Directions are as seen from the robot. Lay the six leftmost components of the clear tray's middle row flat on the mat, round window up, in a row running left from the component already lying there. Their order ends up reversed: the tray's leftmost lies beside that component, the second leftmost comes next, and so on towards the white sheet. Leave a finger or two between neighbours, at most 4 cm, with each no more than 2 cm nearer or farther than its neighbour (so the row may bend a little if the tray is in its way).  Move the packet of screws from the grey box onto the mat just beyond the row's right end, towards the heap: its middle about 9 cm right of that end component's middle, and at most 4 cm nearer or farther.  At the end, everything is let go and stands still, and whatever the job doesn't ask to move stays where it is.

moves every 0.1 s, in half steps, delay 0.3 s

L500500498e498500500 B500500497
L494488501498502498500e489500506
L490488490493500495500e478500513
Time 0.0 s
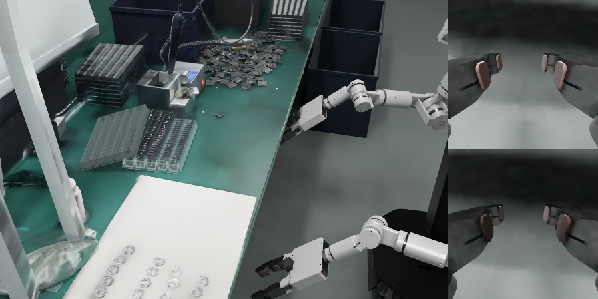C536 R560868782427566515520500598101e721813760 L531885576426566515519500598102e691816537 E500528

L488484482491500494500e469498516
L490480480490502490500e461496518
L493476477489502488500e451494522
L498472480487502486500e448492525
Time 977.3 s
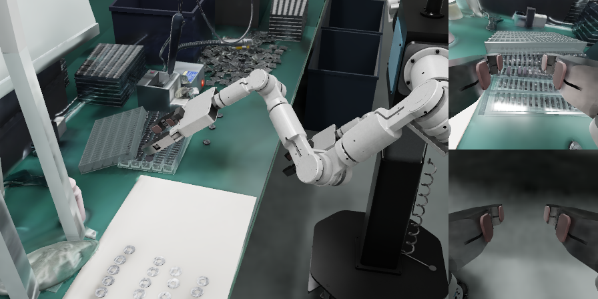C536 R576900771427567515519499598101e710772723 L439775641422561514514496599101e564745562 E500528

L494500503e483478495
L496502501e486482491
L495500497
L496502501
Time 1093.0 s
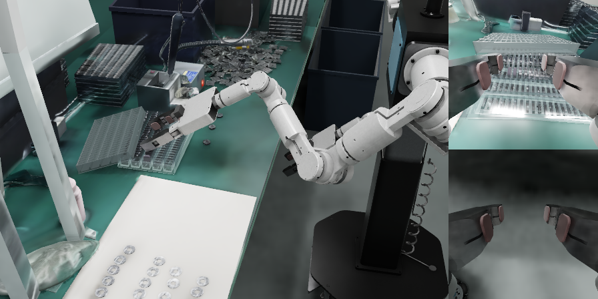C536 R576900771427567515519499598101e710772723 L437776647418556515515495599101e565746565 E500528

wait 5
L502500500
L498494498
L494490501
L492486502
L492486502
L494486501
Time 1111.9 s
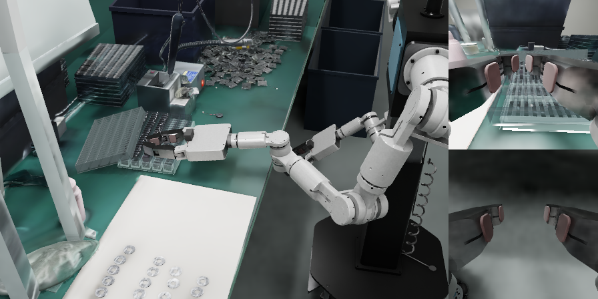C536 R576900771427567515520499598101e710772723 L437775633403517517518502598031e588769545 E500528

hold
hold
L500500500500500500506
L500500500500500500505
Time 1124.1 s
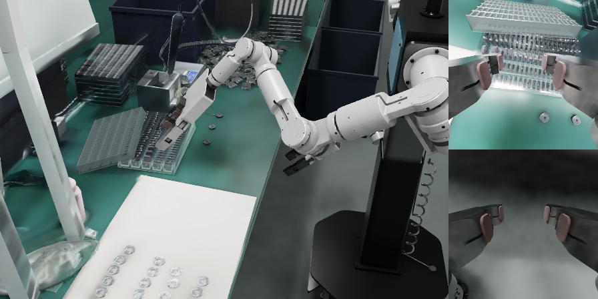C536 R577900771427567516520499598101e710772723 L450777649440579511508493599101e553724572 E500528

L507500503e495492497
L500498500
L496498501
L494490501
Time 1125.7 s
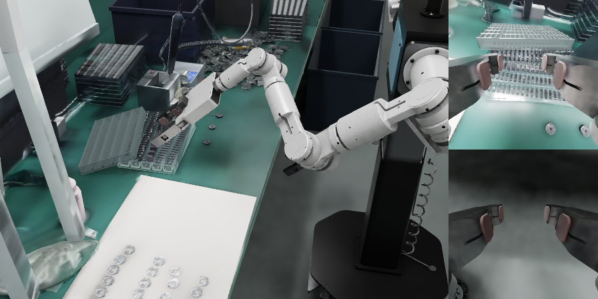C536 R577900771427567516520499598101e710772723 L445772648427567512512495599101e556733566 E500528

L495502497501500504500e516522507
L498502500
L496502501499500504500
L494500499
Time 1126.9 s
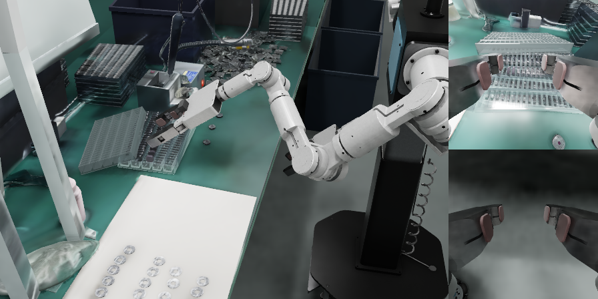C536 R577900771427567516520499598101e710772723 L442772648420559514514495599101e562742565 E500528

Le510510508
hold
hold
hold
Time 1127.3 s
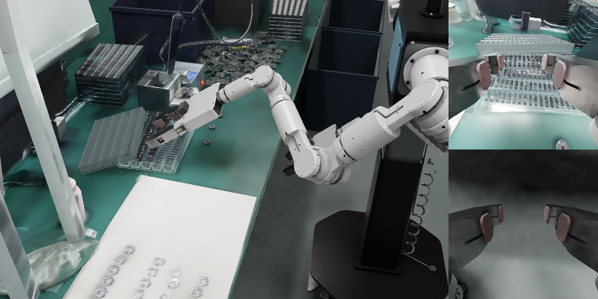C536 R577900771427567516520499598101e710772723 L442773647419557514514496599101e563744564 E500528

L500498498
L499500496
L499500494
L499500496
L499500494
L499500496e509508502
Le507508505
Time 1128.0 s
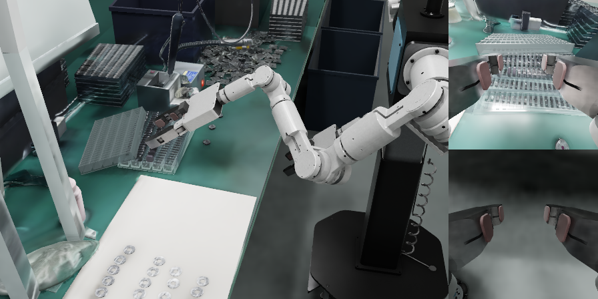C536 R577900771427567516520499598101e710772723 L441773647419557514514496599101e564745564 E500528

hold
hold
hold
L502500502
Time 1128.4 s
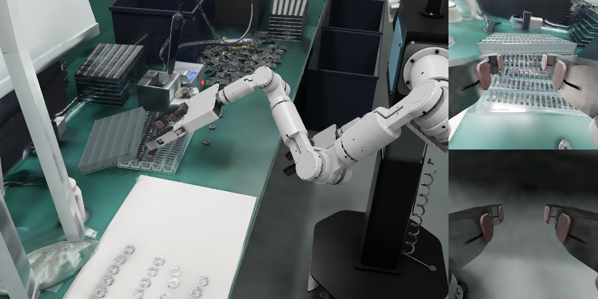C536 R577900771427567515520499598101e710772723 L441773646419558514514496599101e564746564 E500528

L502504502
L500506502
hold
L502502500
L500504500
L500506500
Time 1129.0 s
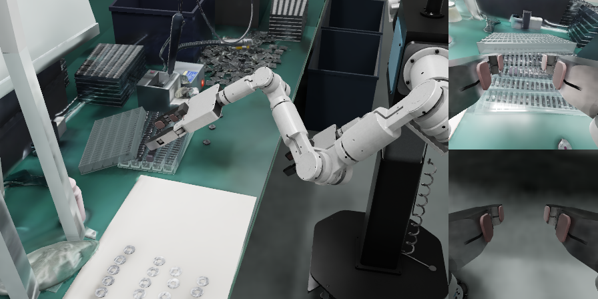C536 R577900771427567515520499598101e710772723 L441774646419557514514495599101e564746564 E500528

L500504500
L500504500
L500506500
L502506500
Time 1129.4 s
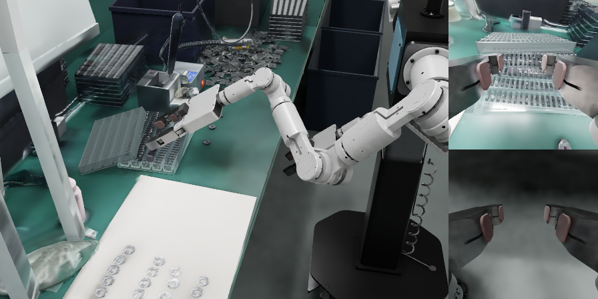C536 R577900771427567515520499598101e710772723 L442774647419557514514495599101e565746564 E500528

hold
L500502500
L500504500
Le509508504
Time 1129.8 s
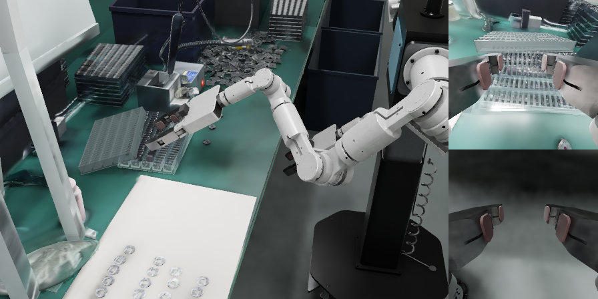C536 R577900771427567515520499598101e710772723 L442775647419557515514495599101e565747564 E500528

Le507506505
hold
hold
hold
L497504496
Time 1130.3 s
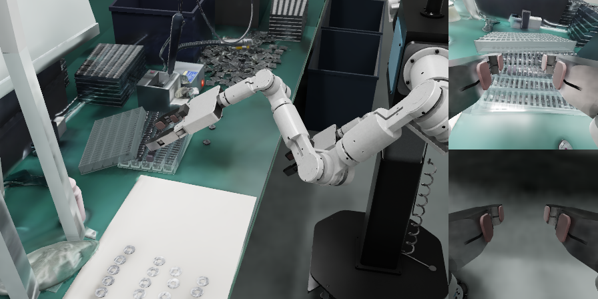C536 R577900771427567515520499598101e710772723 L442775647419557514514495599101e566748564 E500528

L495504495
L497504495
L498502498
L496502501
hold
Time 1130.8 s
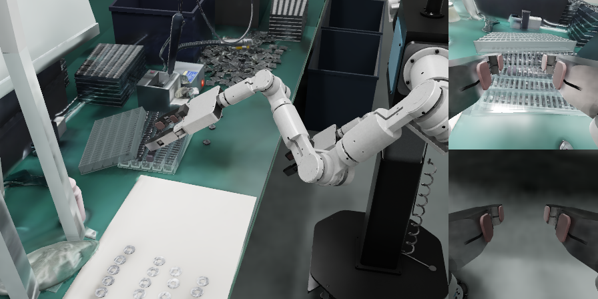C536 R577900771427567515520499598101e710772723 L441775647419556515515496599101e566748564 E500528

L496500499
L496502501
L496502501
hold
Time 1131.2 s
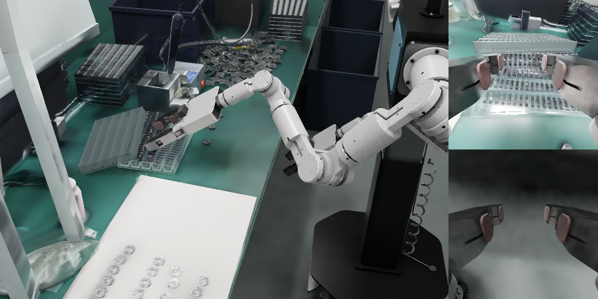C536 R577900771427567515520499598101e710772723 L440775647419556515515495599101e566747564 E500528

L498502500
L496502501
L496502501
hold
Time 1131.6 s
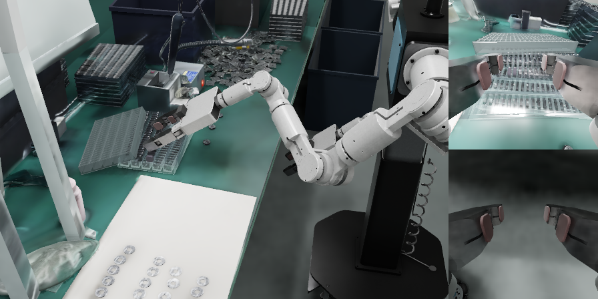C536 R577900771427567515520499598101e710772723 L439776647419556515515496599101e565747564 E500528

hold
L502500500
L504498499
hold
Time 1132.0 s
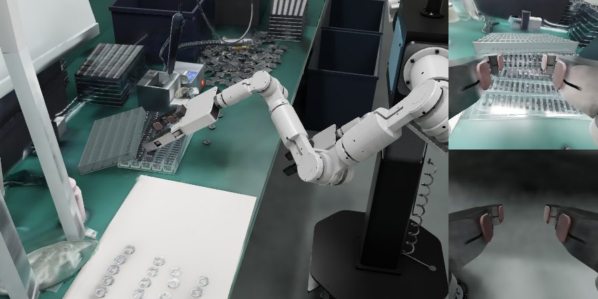C536 R577900771427567515520499598101e710772723 L439776647419556515515496599101e565747564 E500528

hold
L498502500
L498504500
hold
hold
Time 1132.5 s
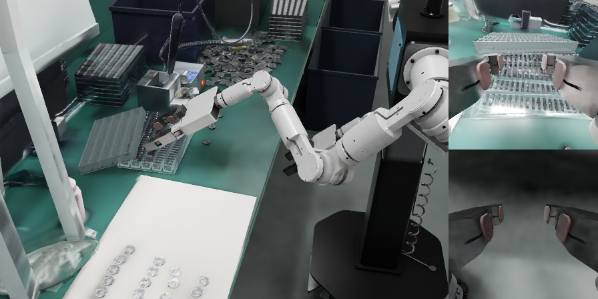C536 R577900771427567515520499598101e710772723 L439776647419556515515496599101e566747564 E500528

hold
L500500500
L502498500
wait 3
L498502500
L496502501
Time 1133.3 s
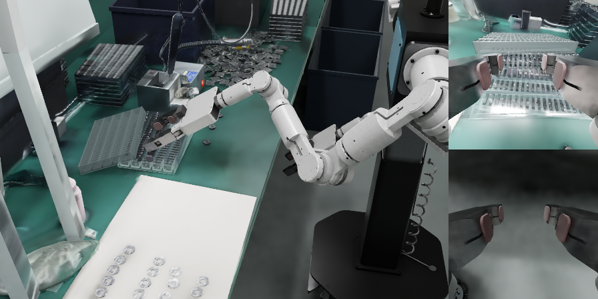C536 R577900771427567515520499598101e710772723 L439776647419556515515495599101e566747564 E500528

hold
hold
hold
hold
hold
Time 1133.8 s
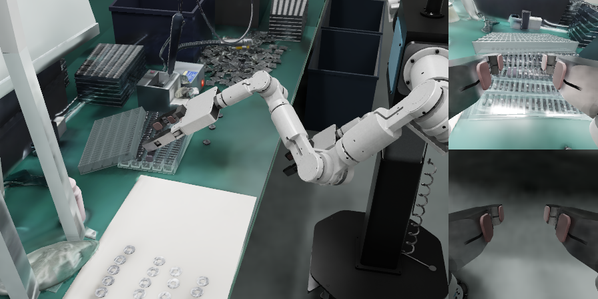C536 R576900771427567515520499598101e710772723 L439776647419556515515495599101e565747564 E500528

hold
L502500498
L504498497
L500494500
L494490501
L492486502
L492486502
L492486502
L494484501
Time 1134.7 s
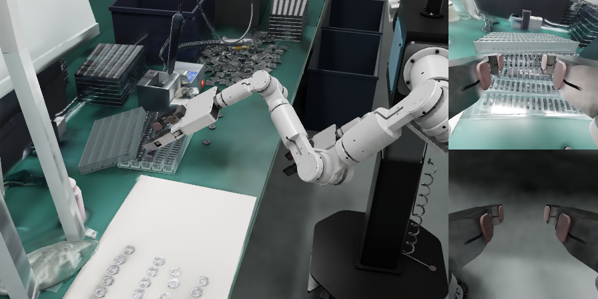C536 R577900771427567515520499598101e710772723 L439775646419557515514495599101e565746564 E500528

L500488500
L504494499
L506498501
L506498501
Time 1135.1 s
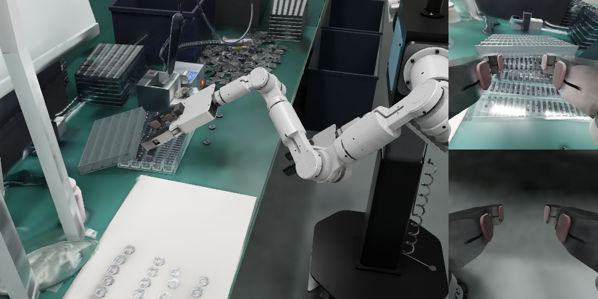C536 R577900771427567515520499598101e710772723 L438773646419557514514495599101e564745565 E500528

L504496501
L504498499
L504498499
hold
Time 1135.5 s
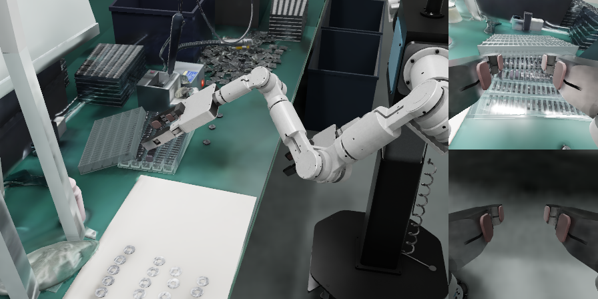C536 R577900771427567515520499598101e710772723 L439773645419557514513495599101e564745565 E500528

L502500502
L504500499
L506500499
L506500499
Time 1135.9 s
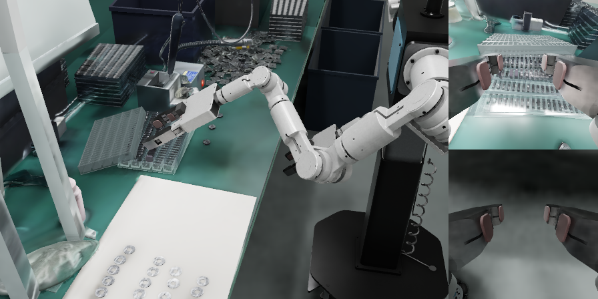C536 R577900771427567515520499598101e710772723 L440773646419558514514495599101e565746565 E500528

L504500499
L504500499
hold
hold
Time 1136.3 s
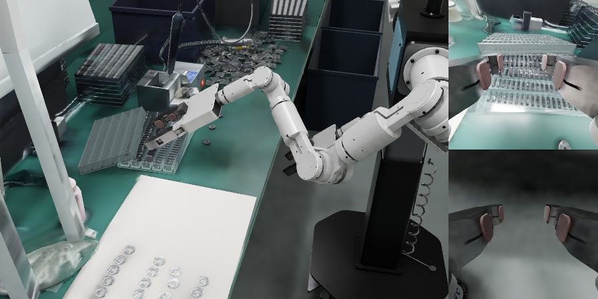C536 R577900771427567515520499598101e710772723 L441773646419558514514495599101e565746565 E500528

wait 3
L498502502
L496504503
L496504503
L496502501
L498504500
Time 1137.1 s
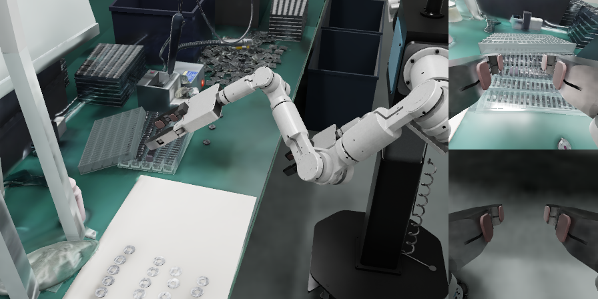C536 R577900771427567515520499598101e710772723 L441773646419557514514495599101e565747565 E500528

L500504500
L500504500
L500504500
L500506500
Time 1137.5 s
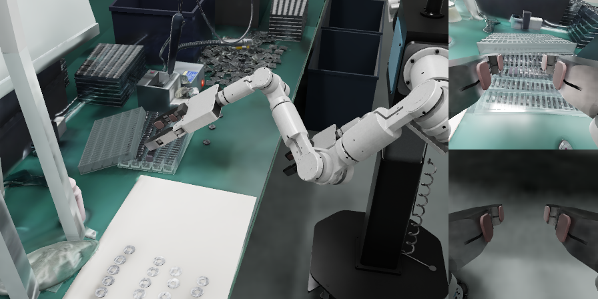C536 R577900771427567515520499598101e710772723 L441774646419557514514495599101e565747565 E500528

L500506500
L500504500
hold
L500502500
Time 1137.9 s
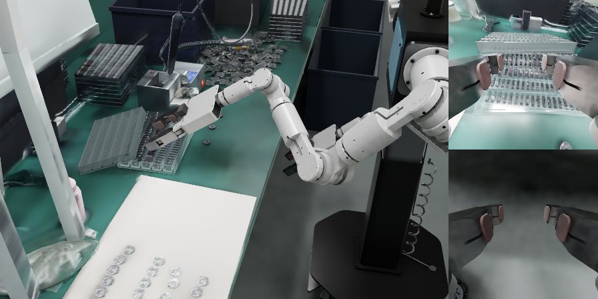C536 R577900771427567515520499598101e710772723 L441775646419557515514495599101e565747564 E500528

L500504500
hold
hold
hold
hold
